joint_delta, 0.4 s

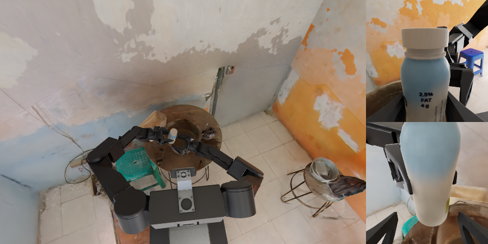R joints -29 28 52 -93 -40 19 1, 430 24 239, 42 91 0, 91 -42 -2, 75. L joints 65 -35 -83 71 40 -57 31, 441 41 285, -15 -99 -7, -98 16 -9, 44. Camera -164 7 1325, 56 -3 -83, -10 -99 -3

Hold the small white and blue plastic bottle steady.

R488480504513508493506502 L474530507451477461601456
